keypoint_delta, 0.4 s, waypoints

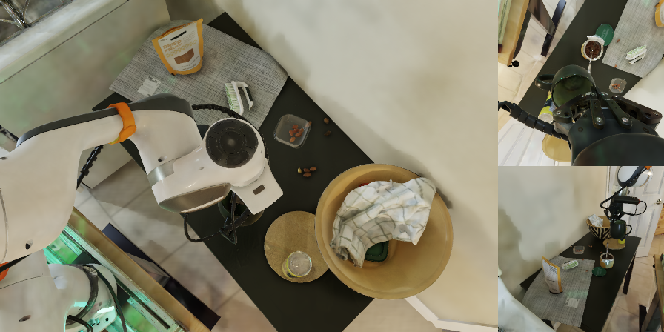R -9 861 248, 4 99 14, 19 -15 97, 7. Camera 1104, 0 95 30, 100 0 0

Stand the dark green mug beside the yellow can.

R601584472499499507502501492
